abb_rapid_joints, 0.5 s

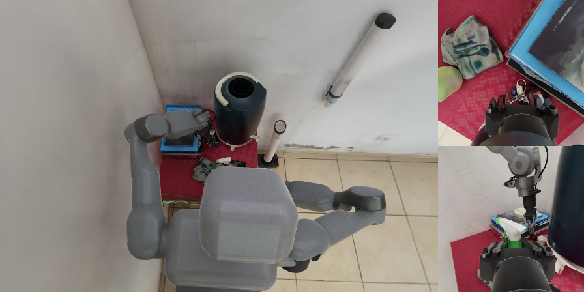R joints -3 28 -80 114 56 16 11, 417 3 178, 53 79 -32, 83 -56 -1, 27. L joints -37 -78 117 -66 77 -34 -18, 586 96 78, 8 -13 -99, 80 60 -2, 55. Camera -43 2 1305, 44 3 -90, 5 -100 0
T_ROB_R: MoveAbsJ [-2.7,27.6,-80.0,114.5,55.6,15.8,10.8], vmax, fine, tool0;
T_ROB_R: g_MoveTo 27.5;
T_ROB_L: MoveAbsJ [-37.1,-77.5,116.9,-65.8,76.6,-33.6,-18.0], vmax, fine, tool0;
T_ROB_L: g_MoveTo 55.3;

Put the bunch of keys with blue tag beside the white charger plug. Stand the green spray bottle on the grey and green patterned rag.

T_ROB_R: MoveAbsJ [-2.4,27.0,-79.8,114.5,55.8,16.0,10.0], vmax, fine, tool0;
T_ROB_R: g_MoveTo 0.0;
T_ROB_L: MoveAbsJ [-38.3,-77.5,117.0,-66.6,76.7,-34.7,-18.5], vmax, fine, tool0;
T_ROB_L: g_MoveTo 15.2;
